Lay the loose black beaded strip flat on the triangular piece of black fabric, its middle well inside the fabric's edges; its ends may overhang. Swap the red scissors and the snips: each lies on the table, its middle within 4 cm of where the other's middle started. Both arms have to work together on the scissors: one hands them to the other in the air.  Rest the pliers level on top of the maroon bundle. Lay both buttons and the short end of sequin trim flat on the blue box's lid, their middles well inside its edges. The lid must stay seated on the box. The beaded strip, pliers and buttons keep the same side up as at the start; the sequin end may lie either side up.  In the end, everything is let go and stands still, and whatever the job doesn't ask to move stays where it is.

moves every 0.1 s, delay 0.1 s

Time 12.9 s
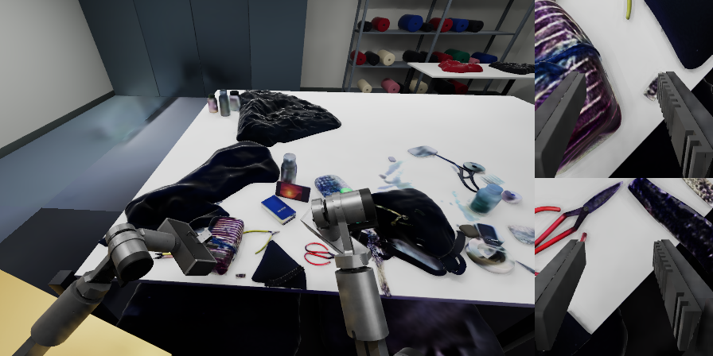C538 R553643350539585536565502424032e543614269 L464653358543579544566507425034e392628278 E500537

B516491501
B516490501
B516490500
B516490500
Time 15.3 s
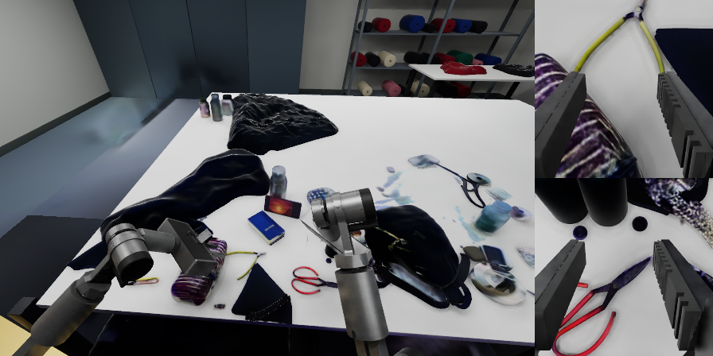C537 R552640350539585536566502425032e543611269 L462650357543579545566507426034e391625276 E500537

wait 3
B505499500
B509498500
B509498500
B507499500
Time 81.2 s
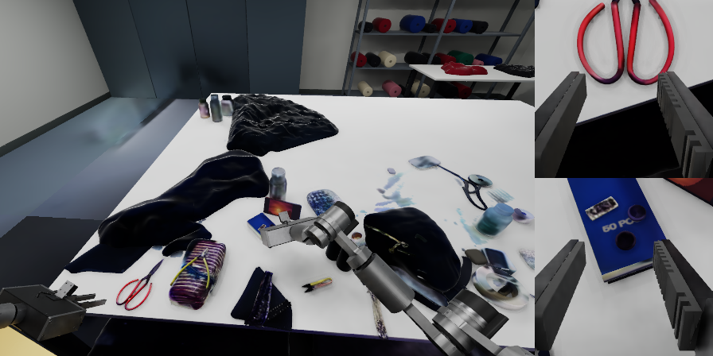C537 R508657380477570567595500532033e581621288 L384666325521582554593500463034e348611216 E500537

done
